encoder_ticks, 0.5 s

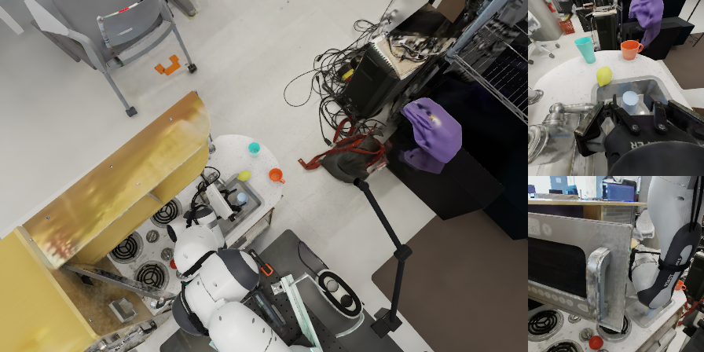R joints 3 72 -11 -87 -68 132 -25, 580 -221 80, -2 -81 -59, -100 7 -5, 63. Camera 284 -105 1478, 21 -17 -96, -64 -77 0
2087,2872,1925,1059,1274,3555,1767,63

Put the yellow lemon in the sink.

2035,2682,1866,847,1287,3816,2239,63
